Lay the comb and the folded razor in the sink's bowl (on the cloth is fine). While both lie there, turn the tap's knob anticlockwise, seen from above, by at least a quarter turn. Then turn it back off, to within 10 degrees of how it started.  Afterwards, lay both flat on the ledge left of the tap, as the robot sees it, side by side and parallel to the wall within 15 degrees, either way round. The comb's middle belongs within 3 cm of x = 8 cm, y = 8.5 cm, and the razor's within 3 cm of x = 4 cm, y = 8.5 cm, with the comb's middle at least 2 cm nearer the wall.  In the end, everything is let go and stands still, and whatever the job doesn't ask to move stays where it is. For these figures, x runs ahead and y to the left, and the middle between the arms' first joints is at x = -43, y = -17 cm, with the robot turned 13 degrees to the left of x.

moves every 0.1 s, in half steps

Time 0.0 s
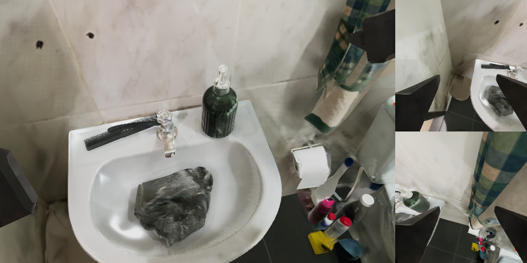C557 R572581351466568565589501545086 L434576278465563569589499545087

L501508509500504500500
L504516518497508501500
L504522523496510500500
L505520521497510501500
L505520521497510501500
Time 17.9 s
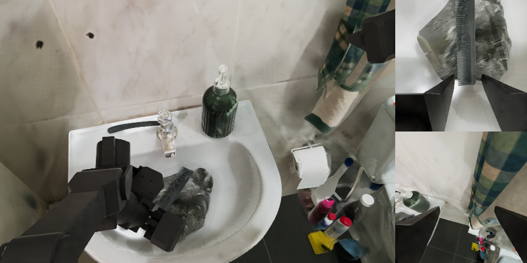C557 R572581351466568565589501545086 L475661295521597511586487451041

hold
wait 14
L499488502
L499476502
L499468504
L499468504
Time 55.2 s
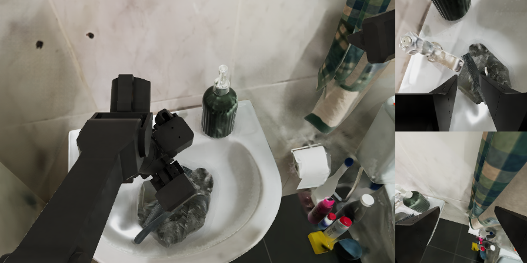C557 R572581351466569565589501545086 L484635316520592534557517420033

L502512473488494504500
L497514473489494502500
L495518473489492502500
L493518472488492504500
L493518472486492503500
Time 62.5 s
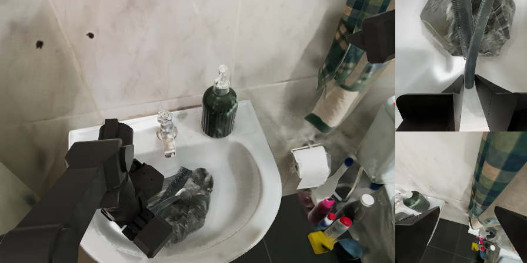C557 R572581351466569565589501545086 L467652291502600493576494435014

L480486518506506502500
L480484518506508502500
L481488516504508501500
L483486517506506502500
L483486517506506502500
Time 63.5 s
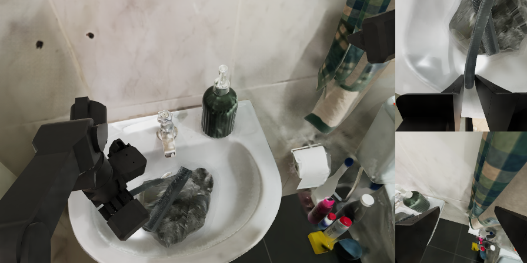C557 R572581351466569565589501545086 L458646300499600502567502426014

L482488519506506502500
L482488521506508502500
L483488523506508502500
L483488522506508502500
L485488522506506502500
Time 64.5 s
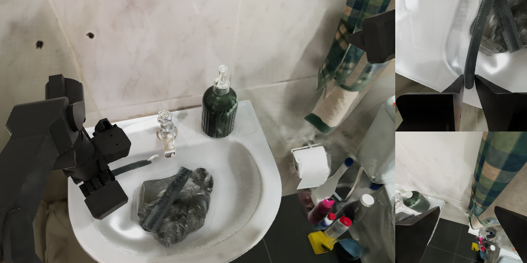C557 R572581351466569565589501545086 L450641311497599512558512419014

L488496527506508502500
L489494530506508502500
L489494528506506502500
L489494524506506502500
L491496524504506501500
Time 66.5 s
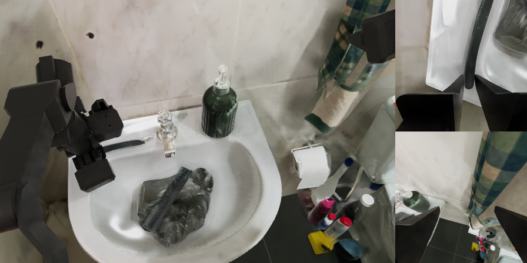C557 R572581351466569565589501545086 L444642326496597522546522414014

L500508504
L500510504
L499510504
L499510502
L499506502500502500514
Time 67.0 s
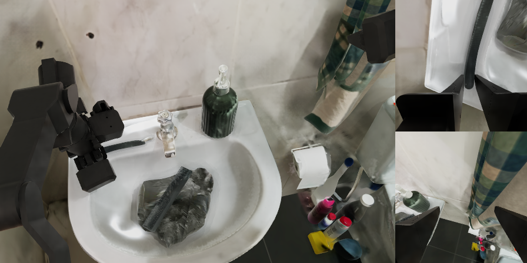C557 R572581351466569565589501545086 L444644327496597522546522414015

L500502500500502500512
L500502500500500500508
hold
hold
hold
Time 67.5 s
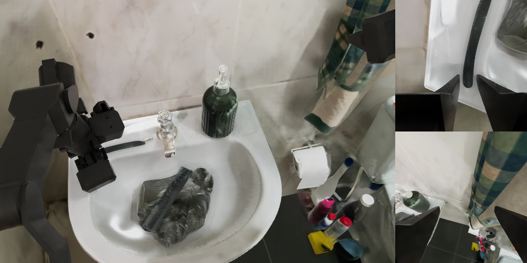C557 R572581351466569565589501545086 L444644327496597522546522414026

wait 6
L501488496
L504476491
L504470489
L504470491
L504474491498498499500
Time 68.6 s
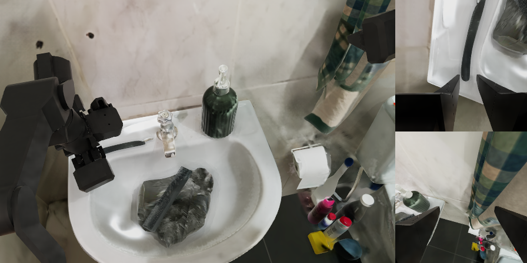C557 R572581351466569565589501545086 L445639325496597522546521414026

L511490489499494497500
L516504485497490497500
L520514480495490496500
L520512480495490496500
L518512481498490495500
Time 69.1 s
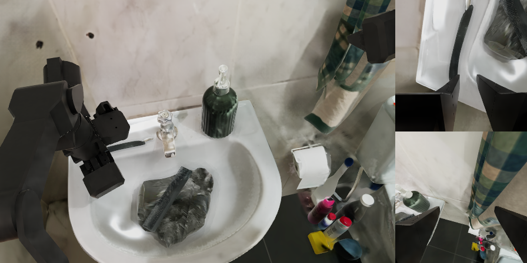C557 R572581351466569565589501545086 L449640321498598519553517417026

L517512483498488495500
L513508488497492497500
L514508486496494499508
L516510485497492497508
L520514482495490496505
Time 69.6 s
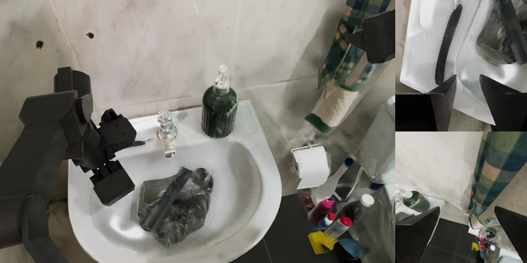C557 R572581351466569565589501545086 L453643317499599516560513421034

L520512482495488496500
L520510482497490497500
L520512482497490497500
L514508486497494497500
L514510486497494497500
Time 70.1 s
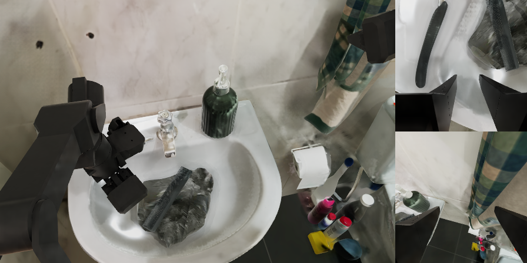C557 R572581351466569565589501545086 L457645313500599512566509426034

L516510485497490497500
L520512482497490497500
L520512482495490496500
L520512482495490496500
L520512482495488496500
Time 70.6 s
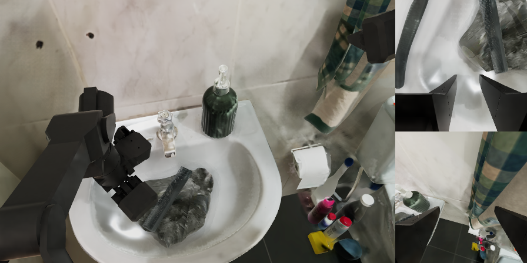C557 R572581351466569565589501545086 L462648308502600508572504431034

L514508486497492497500
L513508488499492497509
L516512485497492497509
L520514482495490496500
L520512482496490494500
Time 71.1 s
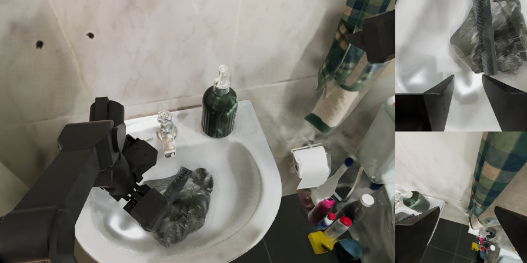C557 R572581351466569565589501545086 L466651304504600506578500437042

L520510482497490497500
L516510485497490497500
L515508489497492497500
L513508488499494497500
L513508488499494497500
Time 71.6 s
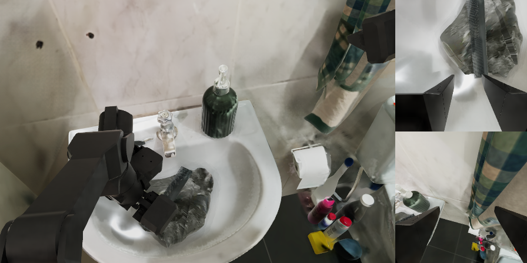C557 R572581351466569565589501545086 L470653301506600504582497443042

L512506490499494497500
L512504492499494497500
L509504493498496499500
L507504494498496499500
L507504494
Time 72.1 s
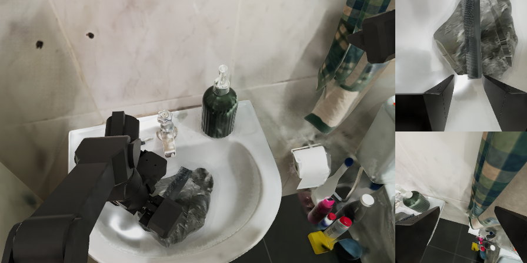C557 R572581351466569565589501545086 L472655298507600502584495446042

L507504494499496497500
L507504494
L507504494498496499500
L507504494
L507504494498496499500
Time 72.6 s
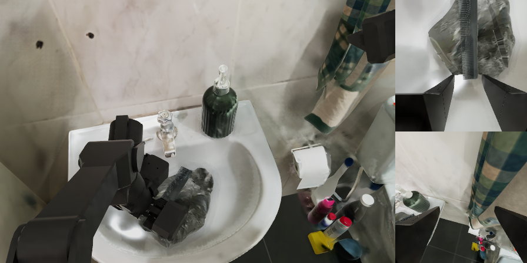C557 R572581351466569565589501545086 L474656297508600501586494449042

L507504494
L507502494499496497500
L505502493
L507504494499496497500
L506504496
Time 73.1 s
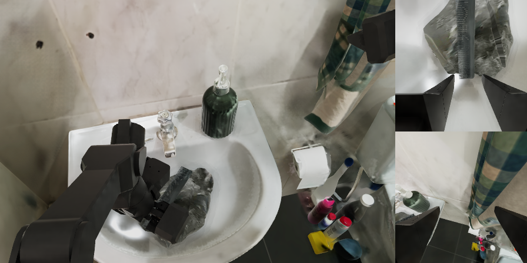C557 R572581351466569565589501545086 L475657295509600501587492451042

L503500497
hold
hold
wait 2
L500512500
L502524501
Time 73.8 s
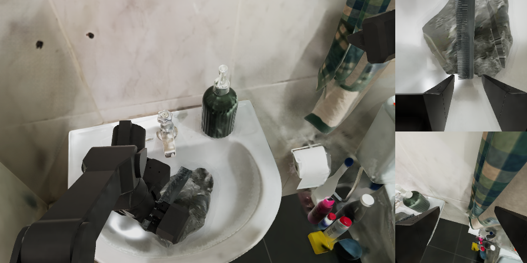C557 R572581351466569565589501545086 L475658295510600501587492452042

L500530500497500501500
L500522500
L500518500
L500520500
L500524500
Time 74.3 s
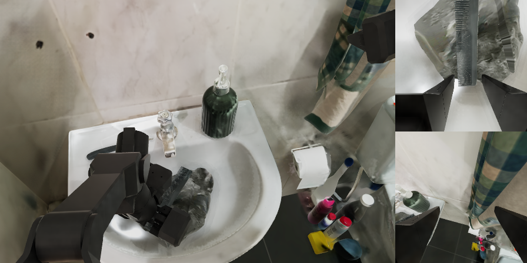C557 R572581351466569565589501545086 L476663295509600500587492452042

L500516500500498500494
L500506500500498500494
L500502496498500499489
L501502498500500500489
L501502498500500500489
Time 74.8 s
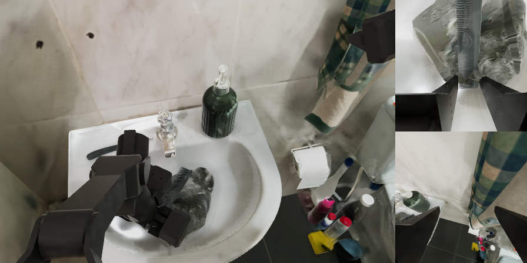C557 R572581351466569565589501545086 L475665295509600500588492453029

L499502497499500502489
L498500499499500502489
L500500500500500500489
L500500500500500500489
L500500500500500500505
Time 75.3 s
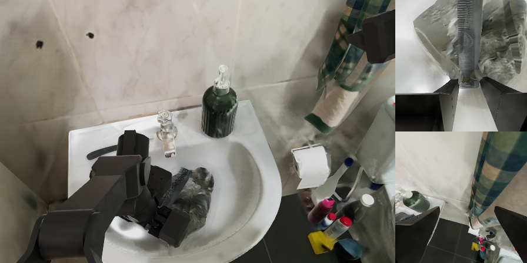C557 R572581351466569565589501545086 L475665295509600500588492453027

hold
L500488500
L500476500
L500480500
L500478500
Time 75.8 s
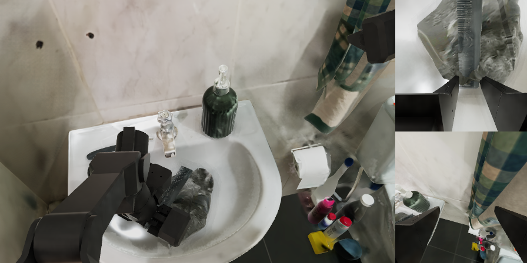C557 R572581351466569565589501545086 L475662295509600500588492453027

L500474500
L497468501
L497472501
L499484502
L499494502
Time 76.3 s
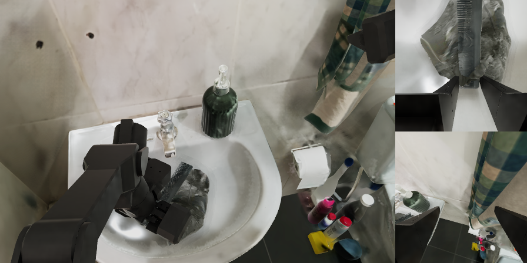C557 R572581351466569565589501545086 L475656295509600500588492452027

hold
hold
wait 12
L500506500
L499512502
L500514500
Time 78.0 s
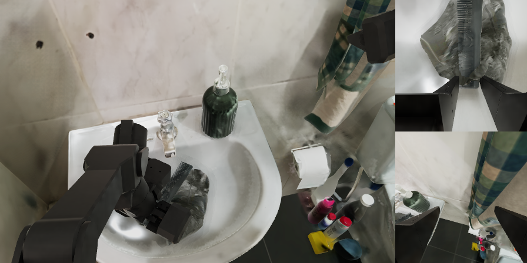C557 R572581351466569565589501545086 L475657295509600500588492452027

L501514498
L501512498
L500512500
L500510500
L500510500
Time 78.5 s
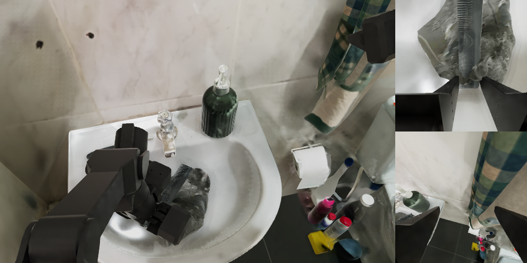C557 R572581351466569565589501545086 L475660295509600500588492453027

L501510498
L500512500
L500512500
L500510500
L501512498
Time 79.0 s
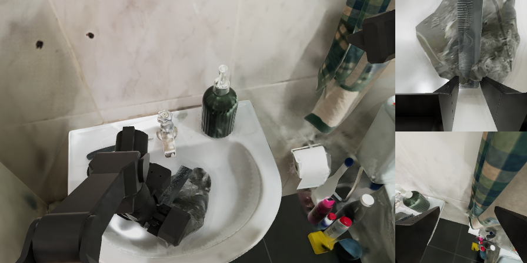C557 R572581351466569565589501545086 L475662295509600500588492453027

L500512500
L500512500
L501510498
L500506500500500500517
L500504500500502500517
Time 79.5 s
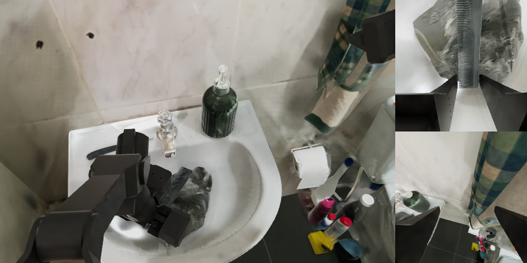C557 R572581351466569565589501545086 L475664295509600500588492453039

L501502498498500499512
hold
hold
hold
hold
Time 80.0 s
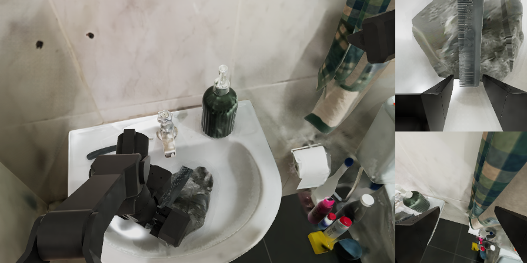C557 R572581351466569565589501545086 L475664295509600500588492453044

hold
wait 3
L498502495
L500502489
L499502491500500500494
L500502496500500500494
